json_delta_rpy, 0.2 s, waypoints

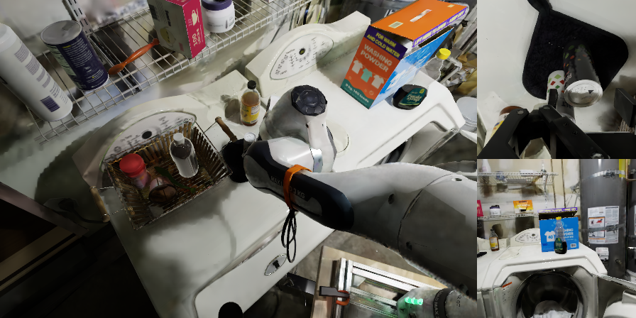R 583 -263 117, 28 -20 -94, 55 83 -1, 58. Camera 508 154 782, 16 -48 -86, -95 -31 0

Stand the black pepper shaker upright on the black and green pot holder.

{"arm": {"position": {"x": -9.5, "y": 8.9, "z": 54.0}, "rotation": {"roll": 0.7, "pitch": -0.4, "yaw": -0.5}, "grip": 0.69}}
